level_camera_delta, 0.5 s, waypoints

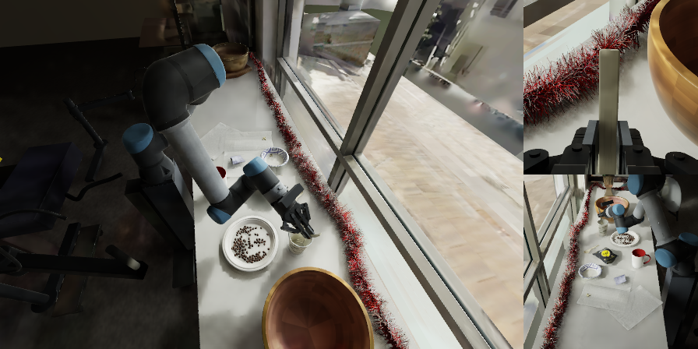R 156 669 301, 63 53 -56, -66 0 -75, 11. Camera 836, 0 77 64, 100 0 0

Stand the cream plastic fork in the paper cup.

R498532503500500500489
